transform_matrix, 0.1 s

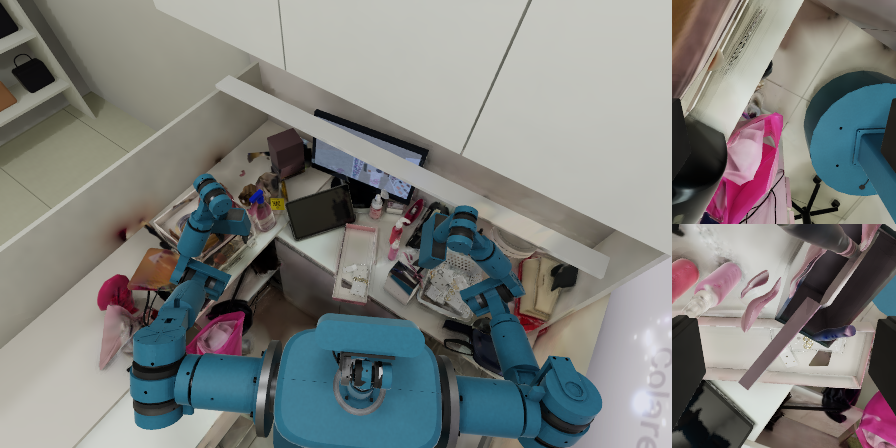R 456 -192 257, 14 17 -98, -99 12 -12, 62. L 470 405 230, 4 -3 -100, -2 -100 3, 72. Camera -110 48 1288, 53 2 -85, 8 -100 2
right matrix: -0.097 -0.986 0.136 0.456 -0.978 0.120 0.173 -0.192 -0.187 -0.116 -0.975 0.257; gripper: 0.062
left matrix: 0.999 -0.023 0.035 0.470 -0.022 -0.999 -0.031 0.405 0.036 0.030 -0.999 0.230; gripper: 0.072

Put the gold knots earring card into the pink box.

right matrix: -0.174 -0.972 0.157 0.435 -0.973 0.194 0.122 -0.268 -0.149 -0.131 -0.980 0.269; gripper: 0.061
